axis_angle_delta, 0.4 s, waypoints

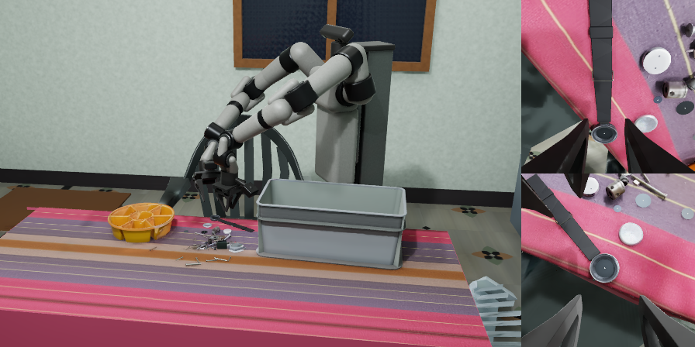R 448 -33 64, 7 63 -77, 99 -11 0, 46. L 414 68 66, 3 -6 -100, 85 53 -1, 29. Camera 922 1757 829, -33 -88 -34, -94 35 0

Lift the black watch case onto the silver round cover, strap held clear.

right position: -0.2 2.5 -3.4; rotation: 0.96 -0.26 -0.06 0.5; gripper: 4.7
left position: -0.6 0.0 -3.0; rotation: 0.01 -1.00 0.02 0.7; gripper: 3.1
